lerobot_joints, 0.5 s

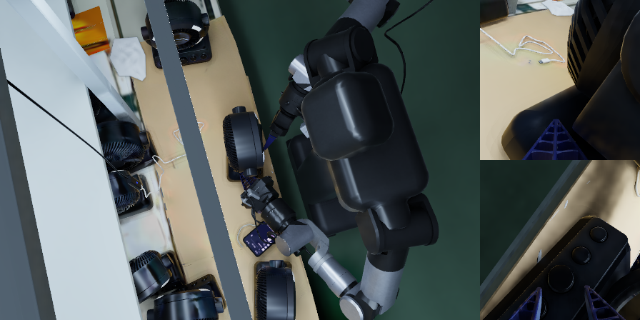R joints 44 -43 24 -139 160 -25 -24, 168 -134 61, 51 49 -71, 43 57 70, 39. L joints -18 43 -62 -104 -179 3 -138, 278 -66 76, 40 -88 -26, -80 -47 37, 0. Camera 346 165 1586, -5 -18 -98, -96 27 0
{"right_j1.pos": 44.3, "right_j2.pos": -43.5, "right_j3.pos": 24.4, "right_j4.pos": -139.1, "right_j5.pos": 159.7, "right_j6.pos": -25.3, "right_j7.pos": -24.2, "right_grip.pos": 37, "left_j1.pos": -17.9, "left_j2.pos": 42.7, "left_j3.pos": -62.0, "left_j4.pos": -104.3, "left_j5.pos": -179.3, "left_j6.pos": 2.5, "left_j7.pos": -138.1, "left_grip.pos": 0}

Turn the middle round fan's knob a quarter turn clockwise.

{"right_j1.pos": 42.0, "right_j2.pos": -40.1, "right_j3.pos": 25.6, "right_j4.pos": -136.9, "right_j5.pos": 160.9, "right_j6.pos": -27.2, "right_j7.pos": -24.9, "right_grip.pos": 39, "left_j1.pos": -17.7, "left_j2.pos": 42.7, "left_j3.pos": -62.3, "left_j4.pos": -103.9, "left_j5.pos": -179.2, "left_j6.pos": 1.7, "left_j7.pos": -138.2, "left_grip.pos": 0}
